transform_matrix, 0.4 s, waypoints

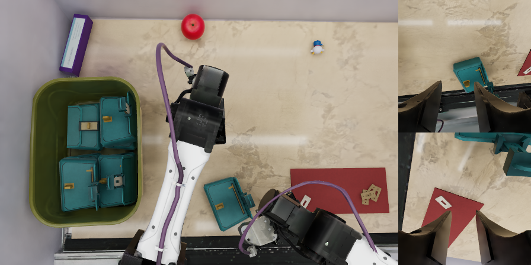R 190 -48 135, -4 10 -99, 90 43 1, 37. L 372 156 207, 12 -13 -98, 5 -99 14, 40. Camera 307 199 870, 12 -4 -99, -1 -100 4
right matrix: -0.424 0.904 -0.042 0.190 0.899 0.427 0.104 -0.048 0.112 0.006 -0.994 0.135; gripper: 0.037
left matrix: 0.991 0.048 0.124 0.372 0.064 -0.989 -0.130 0.156 0.116 0.136 -0.984 0.207; gripper: 0.040

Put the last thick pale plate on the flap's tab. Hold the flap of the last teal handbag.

right matrix: -0.779 0.627 -0.001 0.178 0.627 0.779 0.012 -0.138 0.008 0.008 -1.000 0.096; gripper: 0.036
left matrix: 0.997 0.014 -0.077 0.299 0.014 -1.000 -0.002 0.070 -0.077 0.000 -0.997 0.122
